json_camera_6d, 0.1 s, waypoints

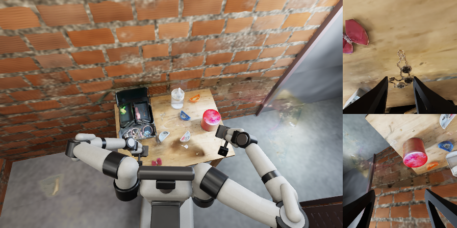R 297 105 971, 17 5 98, -93 -32 18, 69. L -198 269 1215, -1 43 90, -100 -2 -1, 35. Camera 1267, 1 -52 -85
{"right": {"position": [0.297, 0.105, 0.971], "rotation": [-0.326, 0.945, 0.006, -0.930, -0.322, 0.177], "gripper": 0.069}, "left": {"position": [-0.198, 0.269, 1.215], "rotation": [-0.012, 0.901, -0.433, -1.000, -0.016, -0.007], "gripper": 0.035}}

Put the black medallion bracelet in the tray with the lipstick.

{"right": {"position": [0.297, 0.105, 0.971], "rotation": [-0.327, 0.945, 0.009, -0.929, -0.323, 0.183], "gripper": 0.070}, "left": {"position": [-0.200, 0.207, 1.178], "rotation": [-0.036, 0.907, -0.420, -0.999, -0.040, -0.002], "gripper": 0.029}}
